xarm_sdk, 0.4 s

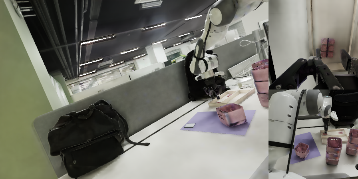R 679 -216 50, -1 0 -100, -100 -5 1, 36. Camera -83 600 399, 95 -30 -7, -31 -88 -36
arm.set_servo_cartesian([679.3, -216.1, 50.2, 179.2, 0.2, -86.9])
arm.set_gripper_position(365)

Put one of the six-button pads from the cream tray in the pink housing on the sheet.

arm.set_servo_cartesian([683.6, -220.5, 26.9, 179.5, -0.4, -87.9])
arm.set_gripper_position(424)
